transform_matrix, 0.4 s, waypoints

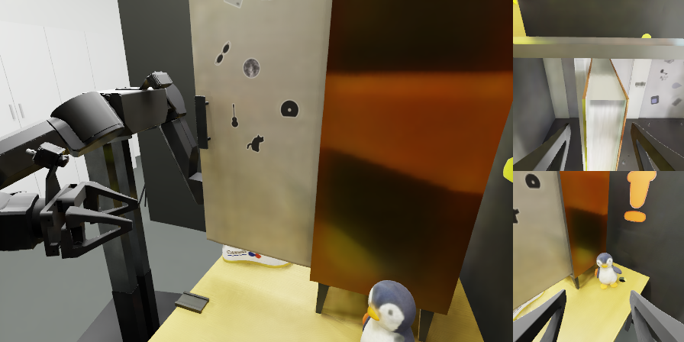R 372 -475 447, 91 40 -10, 41 -91 0, 65. L 687 132 350, 97 -22 0, 0 2 100, 61. Base. Camera 619 -817 653, -14 93 -34, 99 15 0
right matrix: 0.090 0.405 0.910 0.372 0.037 -0.914 0.404 -0.475 0.995 -0.003 -0.098 0.447; gripper: 0.065
left matrix: 0.225 0.003 0.974 0.687 0.974 0.019 -0.225 0.132 -0.019 1.000 0.002 0.350; gripper: 0.061
base: 0.000 0.000 0.000

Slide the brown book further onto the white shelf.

right matrix: 0.089 0.409 0.908 0.372 0.036 -0.913 0.407 -0.474 0.995 -0.004 -0.096 0.448
left matrix: 0.210 -0.016 0.978 0.659 0.978 0.001 -0.210 0.097 0.002 1.000 0.016 0.350; gripper: 0.059
